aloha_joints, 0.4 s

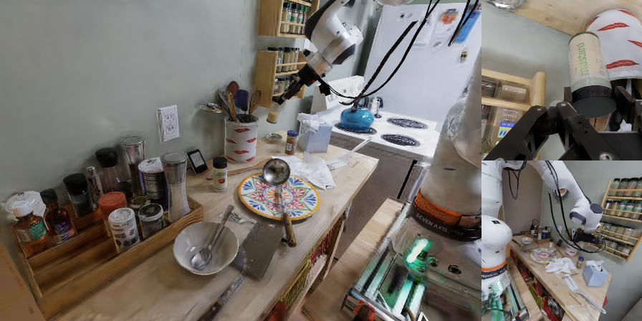R joints 14 2 -36 -128 63 142 -103, 601 -153 247, 58 33 -75, -53 85 -4, 50. Camera 28 646 459, 62 -63 -46, -69 -72 5
[0.247, 0.032, -0.630, -2.231, 1.092, 2.476, -1.795, 0.57]

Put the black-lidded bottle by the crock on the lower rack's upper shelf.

[0.146, -0.188, -0.726, -2.263, 1.165, 2.413, -1.828, 0.11]
